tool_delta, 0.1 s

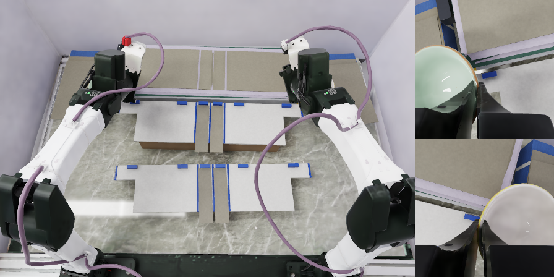R 245 718 482, -2 65 76, 94 -25 24, 7. L -229 719 484, 2 64 77, 94 24 -23, 7. Camera 914, 0 91 41, 100 0 0

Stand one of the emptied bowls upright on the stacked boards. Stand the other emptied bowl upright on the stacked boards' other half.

R560461537510508489493 L562543532489506511493
